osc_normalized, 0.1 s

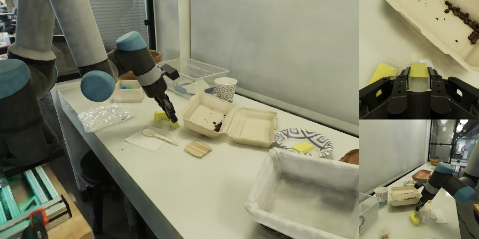R 425 -96 45, 38 -13 -92, -32 -95 0, 27. Camera -61 -685 417, 59 67 -45, 74 -68 -3

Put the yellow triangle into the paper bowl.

[-0.006, 0.003, 0.022, 0.000, 0.000, 0.000, 0.65]
